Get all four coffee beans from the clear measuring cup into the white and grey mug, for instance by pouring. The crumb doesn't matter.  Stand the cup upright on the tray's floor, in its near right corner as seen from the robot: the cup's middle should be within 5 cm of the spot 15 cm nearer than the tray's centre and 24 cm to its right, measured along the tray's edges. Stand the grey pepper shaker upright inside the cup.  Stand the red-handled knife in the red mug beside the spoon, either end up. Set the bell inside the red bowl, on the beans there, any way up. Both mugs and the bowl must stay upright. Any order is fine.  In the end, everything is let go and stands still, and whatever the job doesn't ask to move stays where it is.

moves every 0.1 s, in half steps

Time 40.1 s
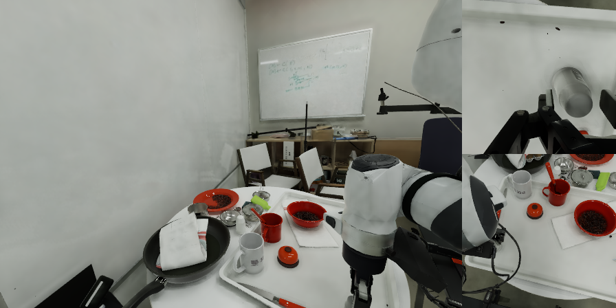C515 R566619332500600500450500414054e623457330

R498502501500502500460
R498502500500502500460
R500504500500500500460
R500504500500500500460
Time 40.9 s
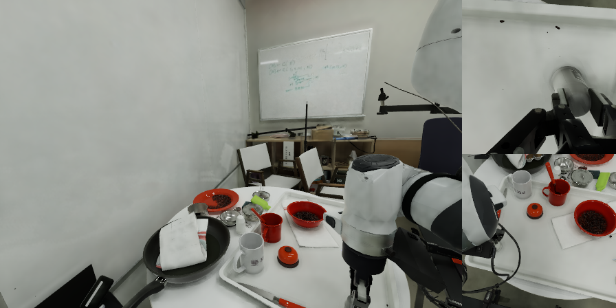C515 R566619332500600500449500414029e623457330

R500494500
R500486500
R503458505
R508430510500502500490
R525394531500504498490
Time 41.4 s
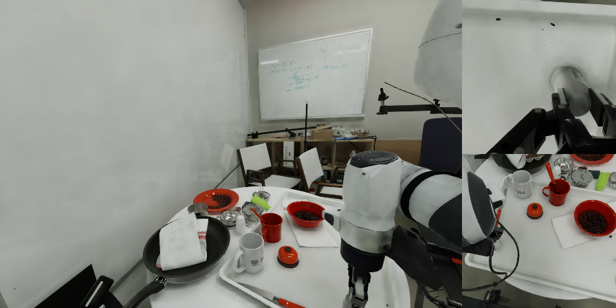C515 R564617332499600499448499415029e624457330

R547366551502506499490
R574356574503506497490
R574390560505502497490
R585396565505502497490
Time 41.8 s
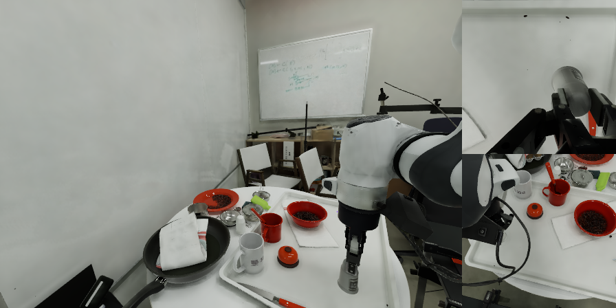C515 R568599342499600499443498418029e641448321

R586420559505502497490
R587434563503504497490
R586442569
R571458553500502498490
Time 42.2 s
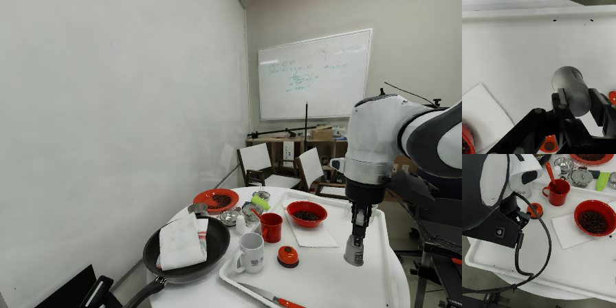C515 R576590352500600501440500420029e651445313

R571468555498502500490
R573476555498502500490
R578480565498504500490
R568484550
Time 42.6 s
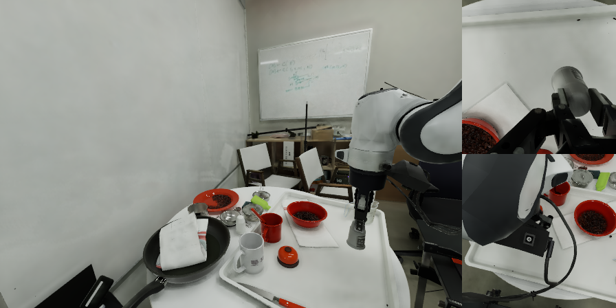C515 R584588362499600501437500422029e656445312

R567486552499502498490
R569486555
R575486564499502498490
R567488552
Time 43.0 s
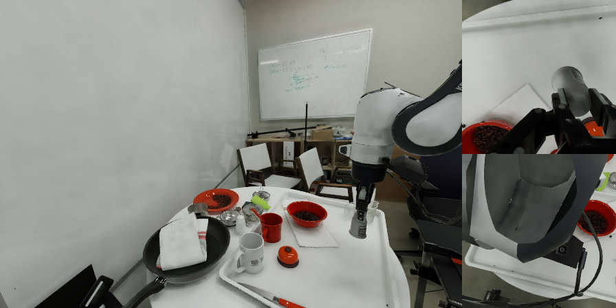C515 R592587371499600501434500425029e657445312

R569488555
R568488556499500498490
R572488566
R561488553499500498490
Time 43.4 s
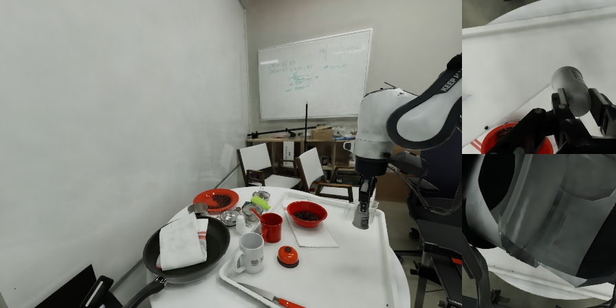C515 R600587380499600501432500427029e658445314

R560488556
R559488560497500497490
R563490568497500497490
R554494557
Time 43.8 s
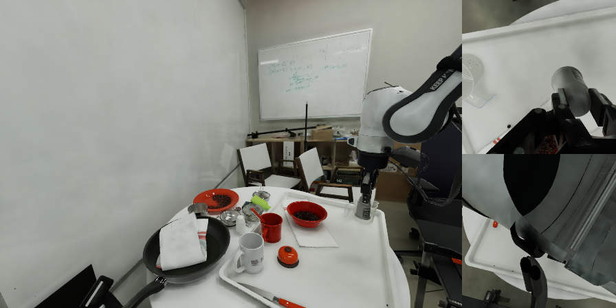C515 R608586390499600502430501429029e659445316

R556496557497500497490
R557498562495500497490
R561496569494500499490
R552496556
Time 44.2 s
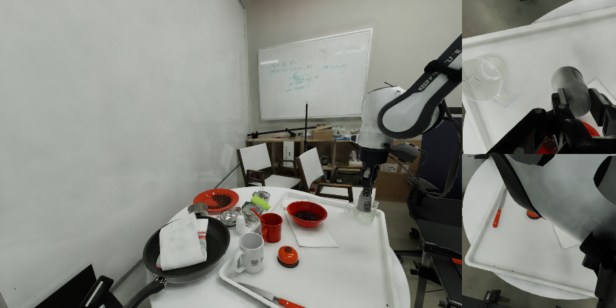C515 R614585398499600502428501431029e659445319

R553500559494500499490
R555502561496500499490
R559502569497500497490
R550502556
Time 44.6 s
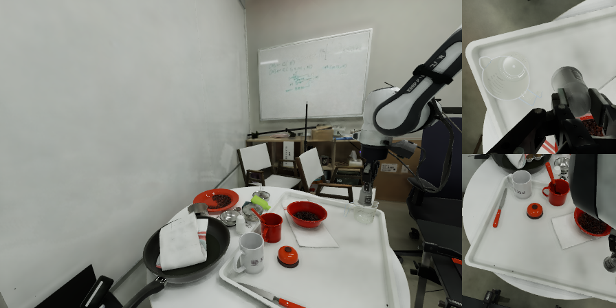C515 R623586409499600502425501433029e658446325

R549508558494500499490
R549514558
R549518558494500499490
R543516550
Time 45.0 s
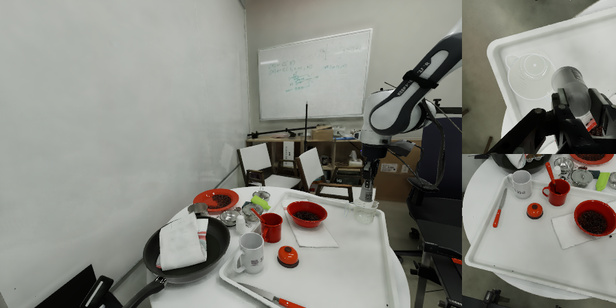C515 R630587418500600502423502436029e657447331

R535518542496498501490
R527518534
R522516528496498501490
R516514525
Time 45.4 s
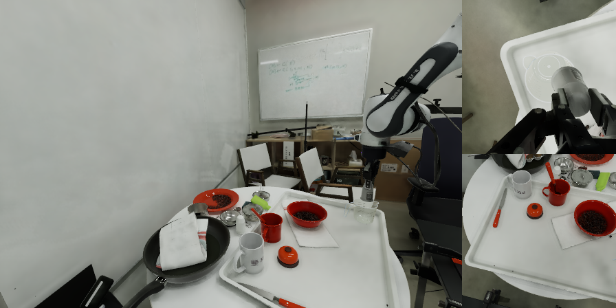C515 R634590423502600501423502437029e656449337

R513510522
R512508517
R511508515499496504490
R511508515
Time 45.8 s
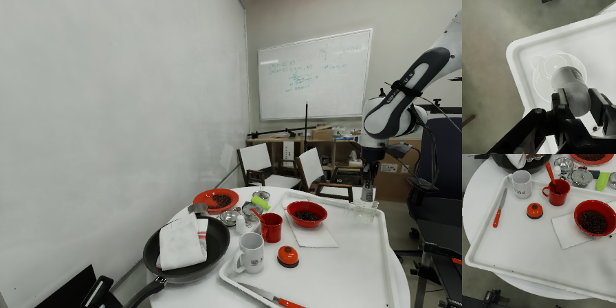C515 R636592426502600500422502437029e656450340

R511508515
R507506512
R504502509
R499500504
